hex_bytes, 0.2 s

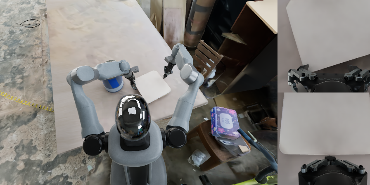R 220 1085 805, -26 95 -18, -47 3 88, 0. L -30 1089 737, 28 95 12, 16 8 -98, 101. Camera 1937, 0 86 52, 100 1 0

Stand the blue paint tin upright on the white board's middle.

8B684D6FB78F7F57719A97E87E56918357FF8AD000
